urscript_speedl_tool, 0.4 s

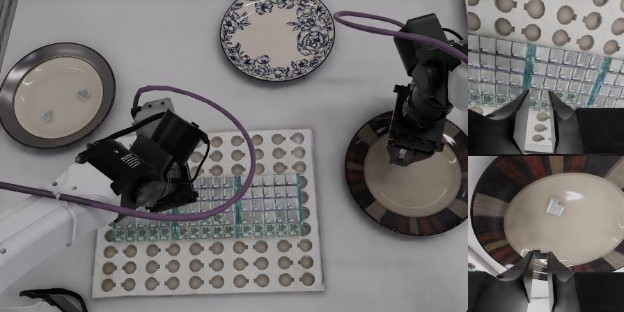R 212 793 301, -1 100 6, 96 3 -29, 16. L -151 782 242, -1 92 38, 98 -7 20, 22. Camera 854, -7 93 36, 100 8 0

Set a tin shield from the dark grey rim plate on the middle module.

speedl(in_tool([-0.062, -0.145, -0.001, -0.04, -0.15, -1.43]), a=5) # right
rq_move(221) # right
speedl(in_tool([0.146, -0.126, 0.049, 0.56, -0.11, -1.18]), a=5) # left
rq_move(170) # left
